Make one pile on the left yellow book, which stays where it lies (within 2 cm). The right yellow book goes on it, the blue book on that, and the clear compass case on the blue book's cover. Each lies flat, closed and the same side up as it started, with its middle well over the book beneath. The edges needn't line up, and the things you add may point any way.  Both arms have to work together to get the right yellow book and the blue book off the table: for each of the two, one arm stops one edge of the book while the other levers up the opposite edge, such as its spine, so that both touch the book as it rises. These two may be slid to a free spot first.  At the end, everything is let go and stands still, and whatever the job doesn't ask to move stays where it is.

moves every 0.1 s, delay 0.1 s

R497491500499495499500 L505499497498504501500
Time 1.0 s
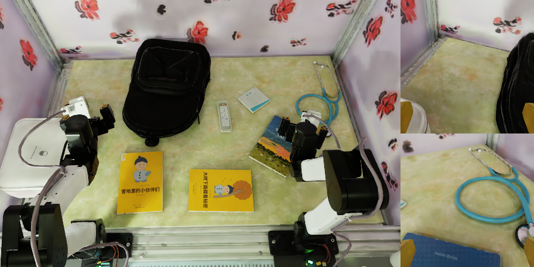C560 R584720387531538587594498467093 L407696383476529593595490528093

R494482500498491499500 L510499494497508503500
R489468500497484497500 L518498489495514506494
R485457501497479496500 L525494485494520507494
R481459500495475495493 L531496481493523509493
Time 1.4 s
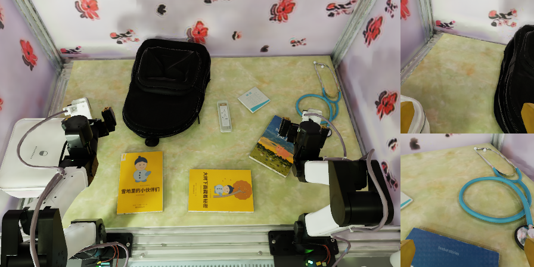C560 R583715386525540588596497474093 L410697381481532593597493522090

R477468496493472495493 L535501479491525509500
R475481490490471495493 L537505478490526510494
R473487487490470495500 L538506478489526510495
R472489485491470495495 L541506477490527510493
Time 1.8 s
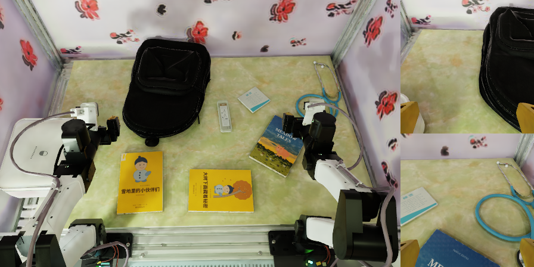C560 R578705385506543590600493497085 L418697375498539592600501502082

R471488484492470495500 L542503477491527509500
R471489481494469495500 L543500477493527509494
R471490479495469495500 L543497477494527509500
R471494476496469495494 L542497477494527508494
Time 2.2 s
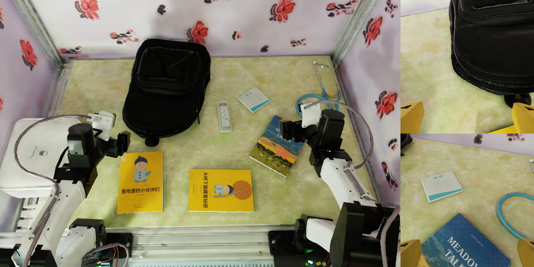C560 R572704380485552584597490523081 L429703368517551584597508476074

R471495474496469495494 L541498476494526508500
R471498472496469496500 L540499476494526508500
R472498471497470496500 L541500475494526508500
R472501468497470497500 L540501475495525508500
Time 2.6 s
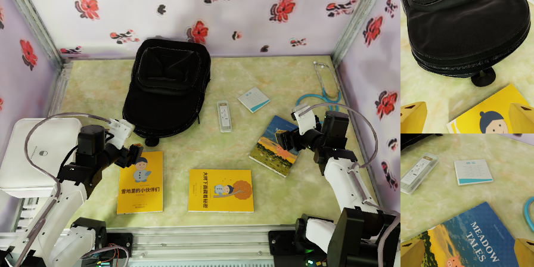C560 R566706373466559573587490549076 L442706361532561572587512452069

R472502467497470497500 L539503475494525508500
R473503465497470497500 L538506476493524508500
R473504464497469497500 L537507477492524507500
R473507462497469498500 L537506477493524507500
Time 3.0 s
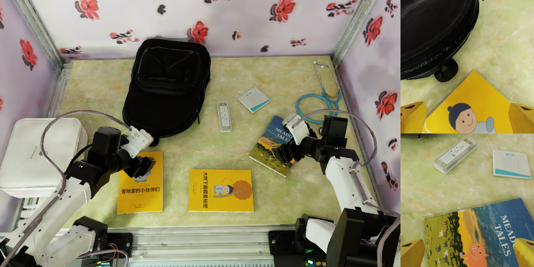C560 R560709365453564560573490568076 L452709354542569560573514433069

R473509460496470498500 L537506477493524507500
R474511458495470499500 L536506477493524506500
R473512456494470499500 L535506478493524506500
R474512455493469500500 L534507478493524506500
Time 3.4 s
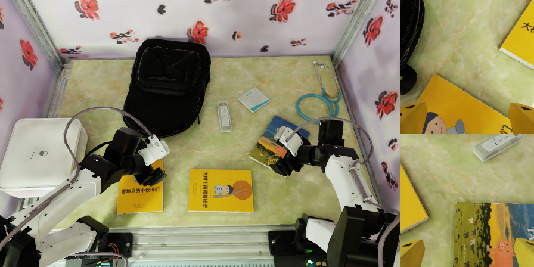C560 R554714354442570542550490586076 L464715346548579539552511415069

R475509455493471500500 L532506479493524506500
R481504464494478501500 L524501484495518503500
R483501468495481502500 L520500487495516503500
R485500470495483502500 L518499487495515502500
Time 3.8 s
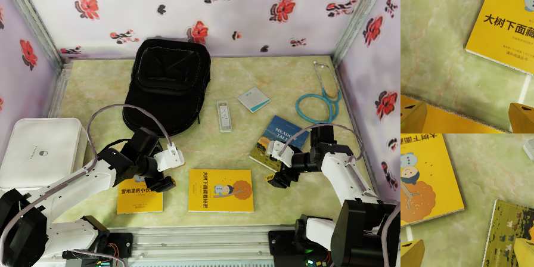C560 R549719345437574525529493595076 L472719341548584525534508406069

R486500471494484502500 L518499488495515502500
R487500473494486502500 L516499488495513502500
R490499477494489503500 L512497489496510501500
R491498479495491502500 L511497490497509500500
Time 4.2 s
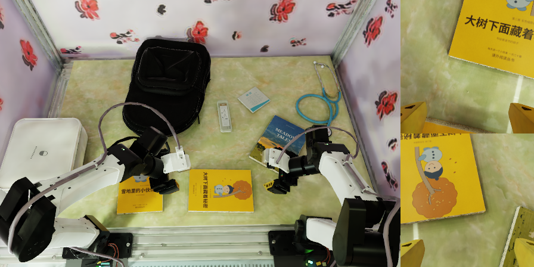C560 R546720339436575514514494599076 L476721338547587515523505403069

R492498479494492502500 L510497491497509500500
R491497479494491502500 L511497492496509501500
R492498478494492502500 L511497492496509501500
R493498478493492502500 L511496491496509500500
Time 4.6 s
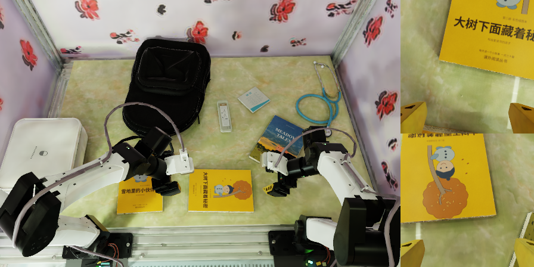C560 R545721337435576509508495600076 L478722337546588511517504402069

R494498481493493502500 L509496491496507500500
R495498483494495502500 L507496492497506500500
R496497485494496502500 L506495494497504499500
R496496487495497502500 L505494495498504499500
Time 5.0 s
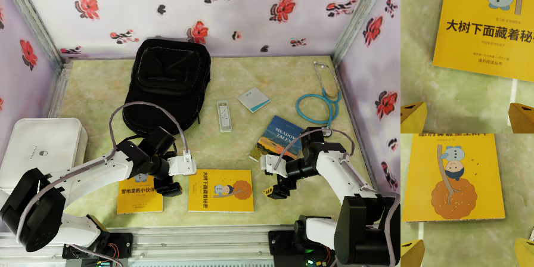C560 R544721335435576506503496600076 L479723336546588508513502401069

R496496487494498502500 L505494495497504499500
R496496487494498502500 L505494495497503499500
R496496489495498502500 L504495496498503499500
R497496492497499502500 L502498496
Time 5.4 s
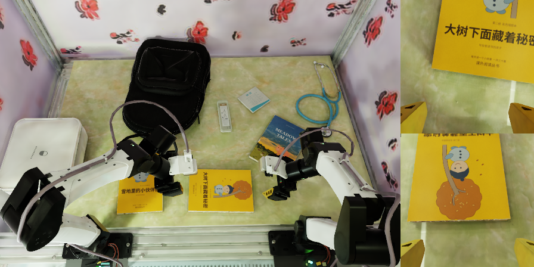C560 R544721333435576503502498600076 L480722336547588507511501401069

R498496496 L500500497
R498496499
R498496501
R499497502
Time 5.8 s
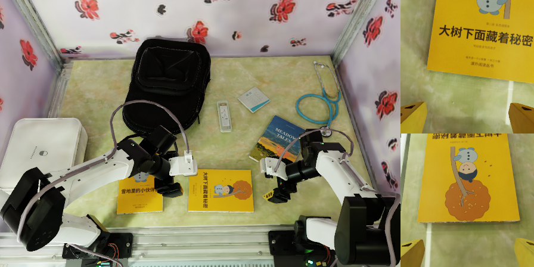C560 R544721331434576500501501600076 L480722334547588505510500400069

R499498502
hold
hold
hold
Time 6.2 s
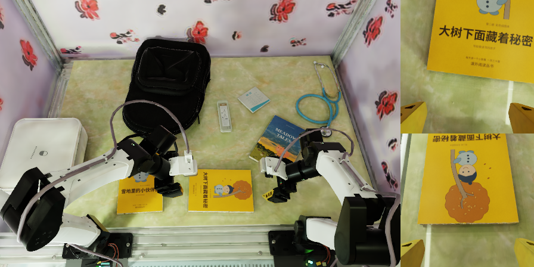C560 R543720331434575500501501600076 L480722335547588505510500400069

hold
hold
hold
R499515498 L501514500
R498530496500502500500 L501529500500502500500
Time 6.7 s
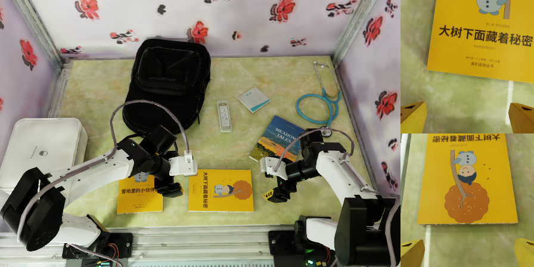C560 R543720331434575500501500600076 L480722335547588505510500400069

R498534494 L501532500
R498535496 L499535498
R499533502 L501531499
R499531502 L503527501502500498500
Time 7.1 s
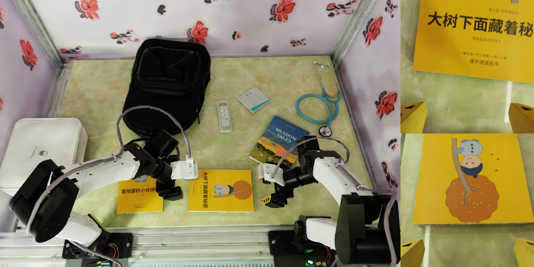C560 R543728330434575501501500600076 L480730334545589502508498400069

R499529501 L502525500502500498500
R498523501 L502519500502500498500
R498520500 L501516500
R498516499 L501514499
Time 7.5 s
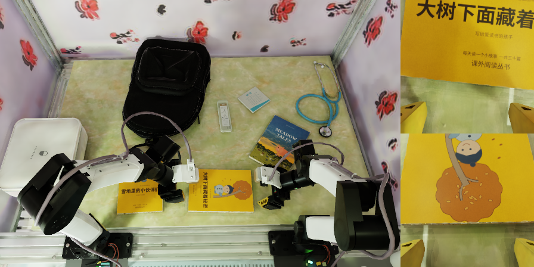C560 R542734330433575501502499600076 L481736335546589503508499400069

R498514498498502499500 L501513497
R498512496498502499500 L500511496
R498511494497502498500 L498512495
R497511494497502498500 L497512495
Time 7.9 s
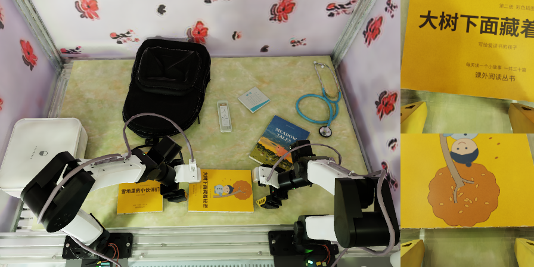C560 R541736331433574503502498600076 L483737336548587504507501400069

R497510495497502498500 L498511495499498503500
R498509495498502498500 L498511494498498503500
R498509496498502498500 L498511495498498503500
R498508496 L500510497499498502500
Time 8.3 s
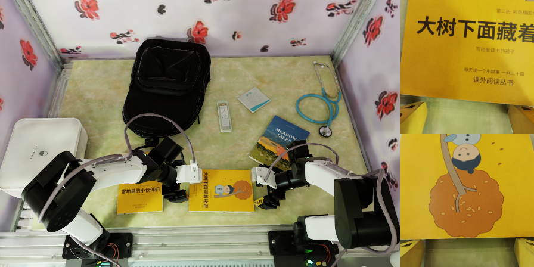C560 R539736331433574502502499600076 L484737335549587504506501400069

R497507496499501500500 L502509497
R495505495 L505507498499498500500
R495505495 L505508498
R495505495 L506506499
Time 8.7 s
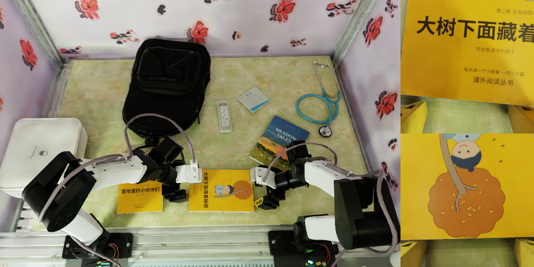C560 R539736331435576501502500600076 L484737335549587504506501400069

R494504495499501504500 L508505499500498499500
R494504495499501504500 L508504499
R494504495499501504500 L508504499
R494504495499501504500 L508505499
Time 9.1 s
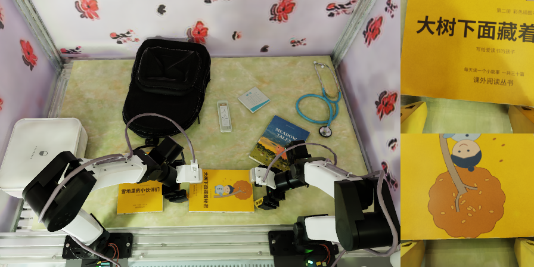C560 R539736331435576502502499600076 L484737335548587504506501400069

R494504495498501504500 L508505499
R494504495498501504500 L508504499
R494504495498501504500 L508504499
R494504495498501504500 L508505499
R494504495498501504500 L508505499
R489498495499500507500 L517493502502499494500
R484492495499498511500 L526481504503500489500
R483490496500498512500 L531468504503500488500
R482489495500498513500 L536456503503501486500
R482489496500498513500 L536456501499501487500
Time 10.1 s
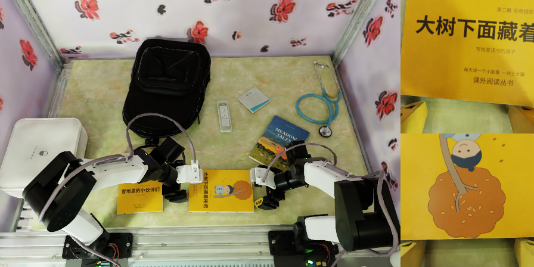C560 R539736331435576501501499600076 L484737335546589503506501400069

R483489497499499513500 L535458502496500486500
R484489497499499513500 L535461501493500486500
R484489497499499513500 L534465500491500486500
R484489497499499513500 L535465500488501487500
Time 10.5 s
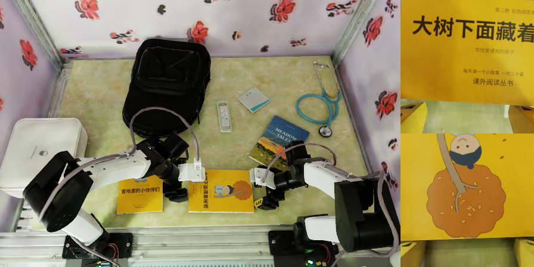C560 R539736331435576501501499600076 L484732334540592499506496400069

R484489497499499513500 L535466499484500487500
R484490497499499512500 L536465500483501486500
R484490497499499512500 L537465500482501485500
R484490497499499512500 L538468500482503482500
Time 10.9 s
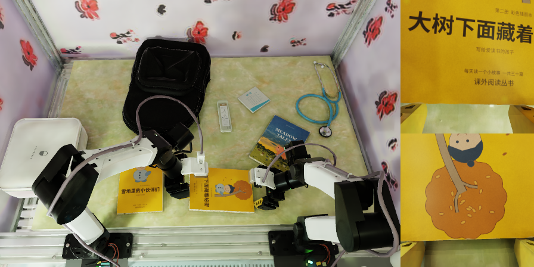C560 R539736331435576501501499600076 L484728333534593487507483402069

R484490497499499512500 L538472500482505480500
R484490497499499512500 L537476501483504478500
R484490497499499512500 L537477502484503478500
R484490497499499512500 L536479502486501477500
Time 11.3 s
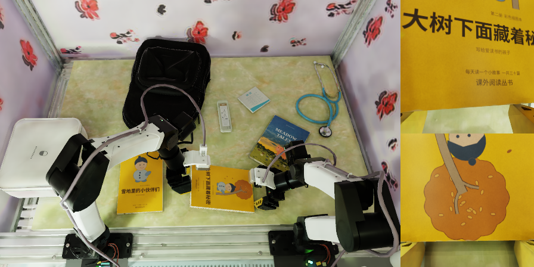C560 R539736331435576501501499600076 L486725334534590472506469405069

R484490497499499512500 L535480503487500476500
R484490497499499512500 L535482506487497476500
R484490497499499512500 L535483508486495477500
R487493497499500510500 L536479508489489477500
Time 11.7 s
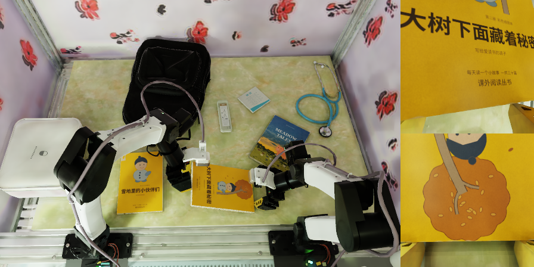C560 R539736331435576501501499600076 L487723333539582459504454411069

R491496497499501508500 L537474508493485476500
R492497496499501507500 L538472509492479477500
R493498496499501506500 L539471509491475476500
R494499496498501505500 L541469510490472475500
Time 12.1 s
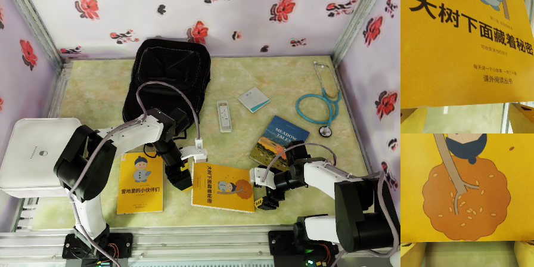C560 R539736331436577501502499600076 L487723333546578457515445418069

R495501496498501504500 L543468512490471474500
R495501496498501504500 L544468514492473474500
R495502496498501504500 L546468516494475473500
R495502496498501504500 L546469519497477474500
